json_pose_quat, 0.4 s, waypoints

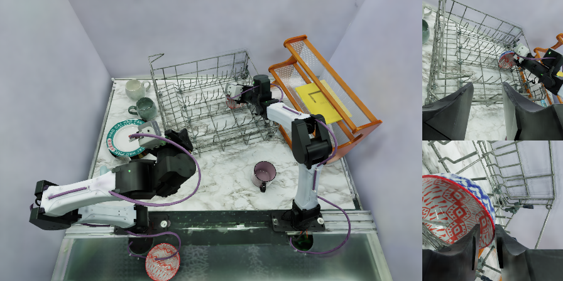R 568 -121 138, 76 48 -44, 58 -21 79, 21. L 196 132 366, 100 3 -8, 7 -86 51, 39. Camera -166 43 956, 50 -1 -87, -2 -100 1
{"right": {"position": [0.568, -0.121, 0.138], "rotation": [0.131, 0.583, 0.617, 0.513], "gripper": 0.021}, "left": {"position": [0.196, 0.132, 0.366], "rotation": [0.170, 0.706, 0.206, 0.656], "gripper": 0.039}}

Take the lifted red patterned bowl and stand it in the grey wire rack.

{"right": {"position": [0.527, -0.142, 0.236], "rotation": [0.134, 0.578, 0.615, 0.519], "gripper": 0.040}, "left": {"rotation": [0.170, 0.706, 0.205, 0.656], "gripper": 0.040}}
